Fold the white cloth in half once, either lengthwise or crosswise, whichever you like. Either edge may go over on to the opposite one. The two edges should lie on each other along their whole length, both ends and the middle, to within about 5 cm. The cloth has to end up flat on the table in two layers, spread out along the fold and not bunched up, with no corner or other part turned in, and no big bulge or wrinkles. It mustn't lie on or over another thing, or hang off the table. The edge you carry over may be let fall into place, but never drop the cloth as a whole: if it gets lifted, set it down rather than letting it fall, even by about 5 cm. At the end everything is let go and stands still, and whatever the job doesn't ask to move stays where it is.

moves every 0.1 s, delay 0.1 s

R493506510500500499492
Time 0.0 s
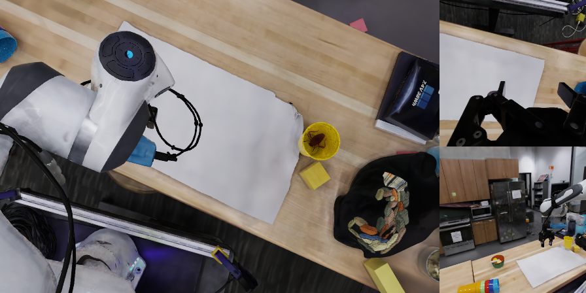C586 R450707277472595489406475524088e435598178

R486512520500501499492
R474523537501504496479
R464531550502507493486
R459540557502510489474
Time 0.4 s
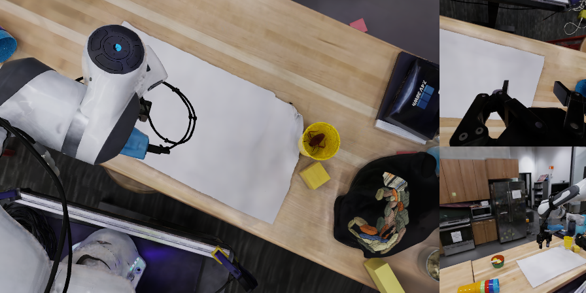C586 R446710282475596491406477525072e435597182

R457545560502512487484
R459551560502513486474
R462554559503513486484
R470560553502512487492
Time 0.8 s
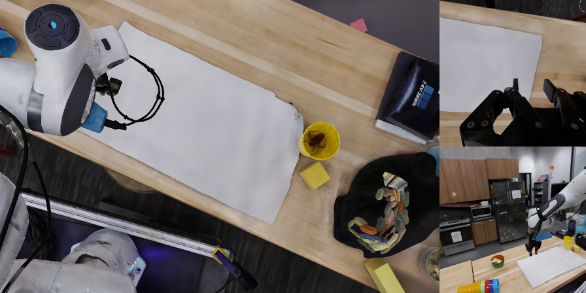C586 R433723298488599497407490535044e435596199

R474563548502510489500
R481562539501507493500
R486559531500505496500
R492549523500503499500
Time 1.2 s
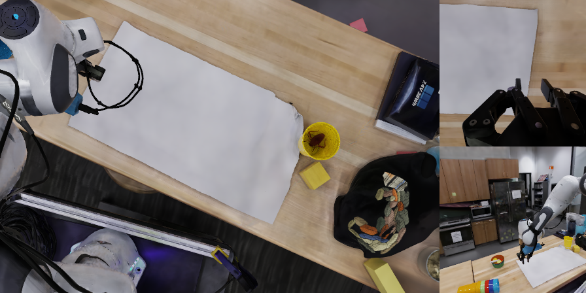C586 R425740309499600500410499543040e435598220

R496539517
R499524513
R501511510
R502503508
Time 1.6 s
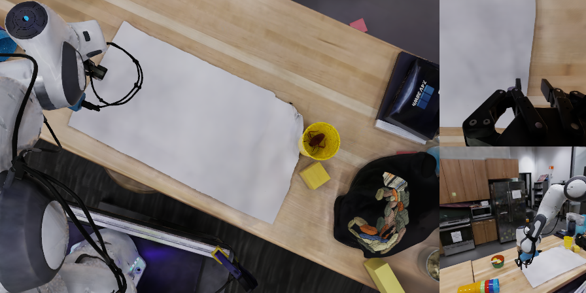C586 R423752312499600499410499544040e436603233

R502499507
R502498506
R502498506
R501499504
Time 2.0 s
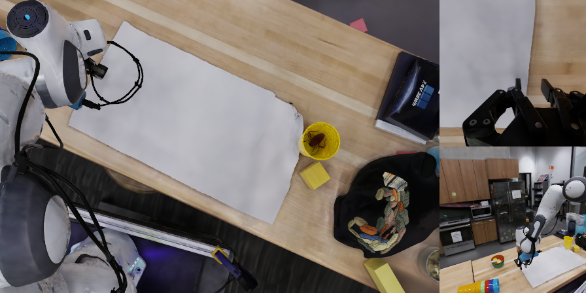C586 R424752313499600500410499544040e436604234

R501500503
hold
hold
hold
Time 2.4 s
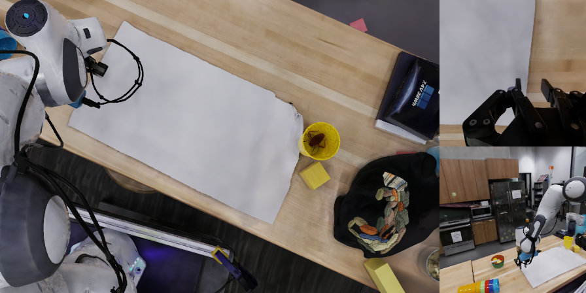C586 R424752314500600500410500545040e436604234

hold
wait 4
R502511499
R504523498
R504529497
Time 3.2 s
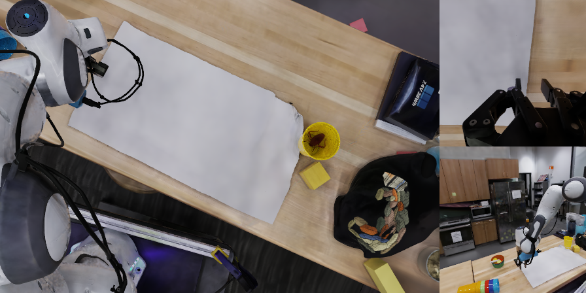C586 R424753314500600500410500544040e436604236

R503532497
R501527497
R500521499
R499511501
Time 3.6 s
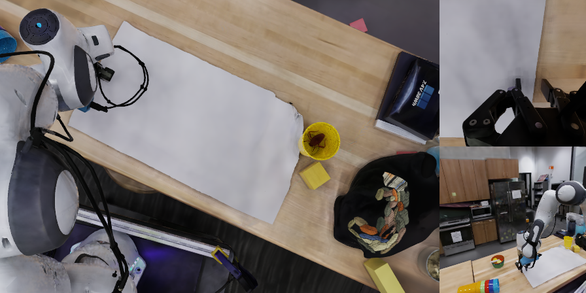C586 R425762313500600500410500544040e437608242

R499505502
R500500502
hold
R500500500500500500460
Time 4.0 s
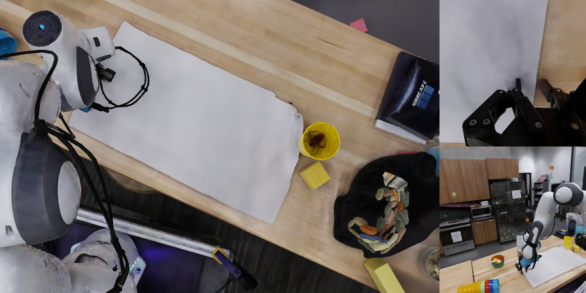C586 R425764313500600500410500544040e437609244

R500500500500500500460
R500500500500500500463
R499500499499500500474
R499501498499500500484
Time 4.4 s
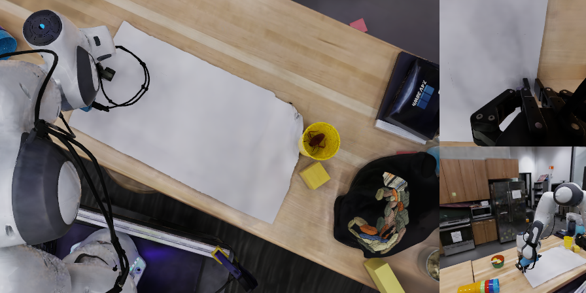C586 R426764314500600500410500545013e437609244

R499501498499500500492
R499501498499500500492
R499501498499500500492
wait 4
R496487500
R492474502
R491449503
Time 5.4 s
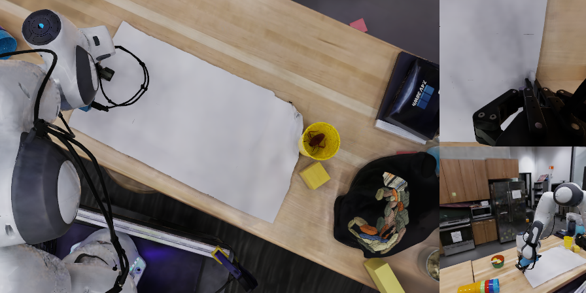C586 R425764314500600499410500544009e437609243

R491426504
R504407499
R517398491
R537403480
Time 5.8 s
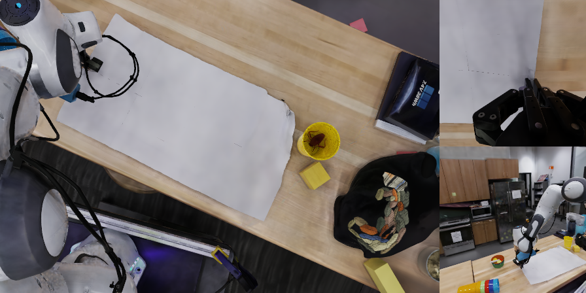C586 R422748316501600498411502545009e435603233

R551411470
R564426461501499499492
R570437456501499498492
R573448454500498496492
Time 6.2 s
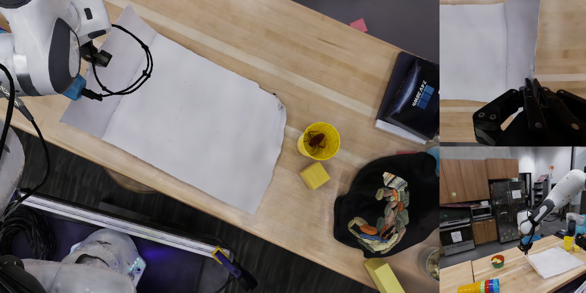C586 R437723310502600497411504546009e435596211

R575455453499498494492
R578464452498498492492
R580470452497498490492
R582479452497497489492
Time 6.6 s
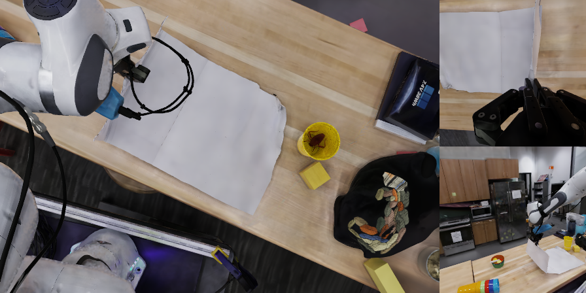C586 R460711299509599494412511546009e435595196

R582486453496497489492
R582495453496497489492
R582501454496497489492
R580510456496497489492
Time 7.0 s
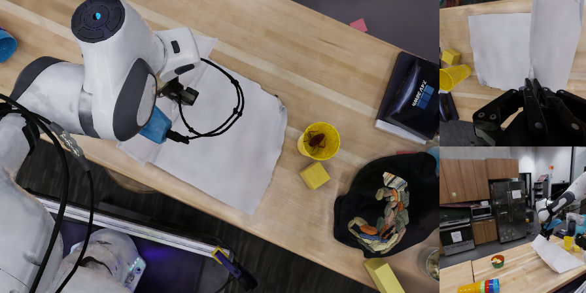C586 R485708286521597487414524545009e434596191

R579517460497496490492
R576528464498496491492
R575537467498496492492
R570548470498496494492
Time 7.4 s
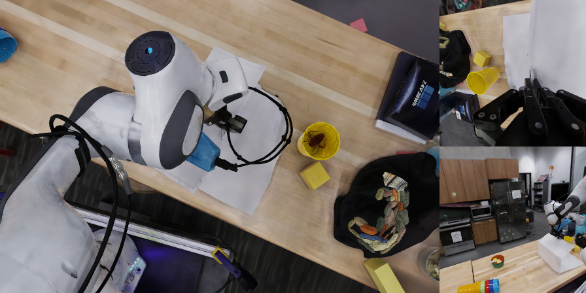C586 R510712272532593482418537543009e436596193

R567556473499497496492
R559565478500498498492
R553572481
R543572488
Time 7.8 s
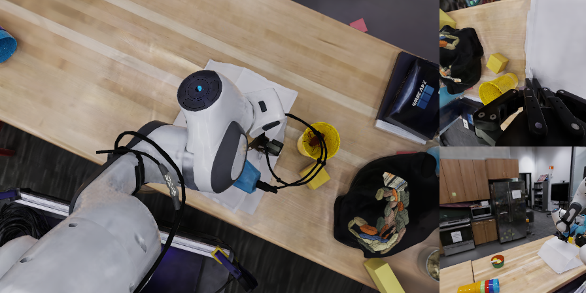C586 R529728262537591480419542541009e446596204

R536571494
R526563500
R520555504
R514544506503498500492
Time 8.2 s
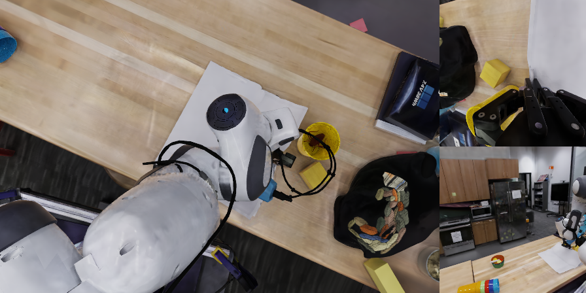C586 R537748257537591479419542540009e460602219

R511534507503498500492
R508520507503499500492
R505512507503499500492
R503507506503499500492
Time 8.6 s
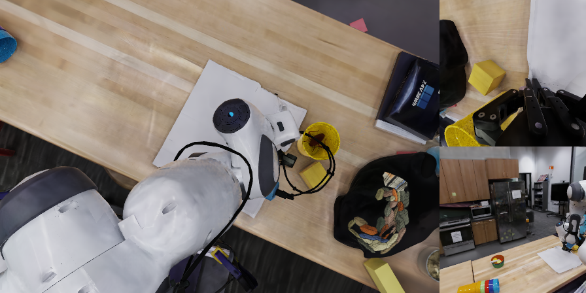C586 R540758257537591479418542539009e467607226

R503504506503499500492
R502503505503500500492
R502503505503500500492
R501503504
